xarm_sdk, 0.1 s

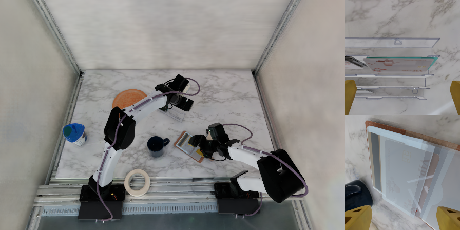R 209 -122 36, 26 61 -75, -36 -66 -66, 63. L 434 -57 120, 45 -28 -85, -53 -85 1, 93. Camera -160 16 970, 51 -3 -86, -2 -100 2
right.set_servo_cartesian([208.9, -122.2, 36.5, -138.6, 2.8, -26.3])
right.set_gripper_position(574)
left.set_servo_cartesian([434.3, -57.2, 119.6, 179.5, -32.0, -31.6])
left.set_gripper_position(847)

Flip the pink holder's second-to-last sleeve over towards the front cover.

right.set_servo_cartesian([224.3, -116.8, 38.5, -138.3, -0.2, -27.7])
right.set_gripper_position(585)
left.set_servo_cartesian([434.4, -57.2, 119.7, 179.5, -32.0, -31.6])
left.set_gripper_position(848)
